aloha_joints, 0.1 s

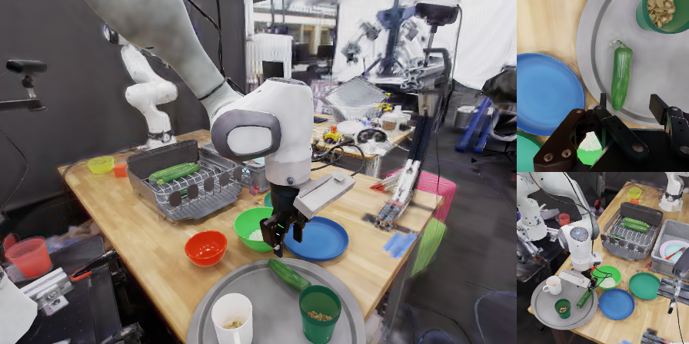R joints -8 25 -11 -124 9 148 -125, 532 -188 112, 0 0 -100, -99 -13 0, 60. Camera 238 -521 502, 50 75 -43, 81 -58 -5
[-0.144, 0.429, -0.187, -2.167, 0.164, 2.590, -2.180, 0.68]

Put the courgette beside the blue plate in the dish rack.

[-0.147, 0.483, -0.183, -2.153, 0.174, 2.623, -2.163, 0.68]
